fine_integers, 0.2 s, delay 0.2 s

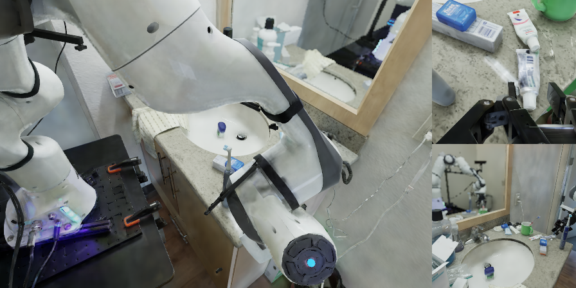R 477 -293 55, 42 55 -72, 79 -62 0, 42. Camera 170 -516 606, 37 61 -70, 87 -50 2
47703,-29305,5482,-23797,-11540,-9516,4217

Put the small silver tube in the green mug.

48204,-29347,3331,-23819,-11510,-9488,4243
